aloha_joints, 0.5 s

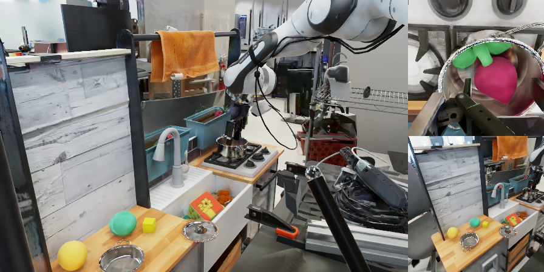R joints -37 69 9 -63 -1 140 -38, 676 -389 204, 16 4 -99, -9 100 3, 73. Camera 119 684 638, 51 -80 -32, -84 -54 0
[-0.654, 1.212, 0.160, -1.095, -0.023, 2.442, -0.671, 0.82]

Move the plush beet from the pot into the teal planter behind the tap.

[-0.632, 1.348, 0.158, -0.919, -0.031, 2.436, -0.685, 0.83]
